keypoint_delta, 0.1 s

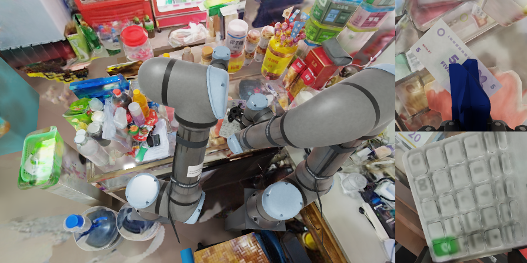R 244 990 492, 0 100 0, 57 0 82, 87. L 107 944 701, 0 100 -1, 22 1 98, 27. Camera 994, 1 89 46, 100 -1 0

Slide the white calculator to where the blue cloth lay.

R507500527518500484483500514 L500500500494500474506500526
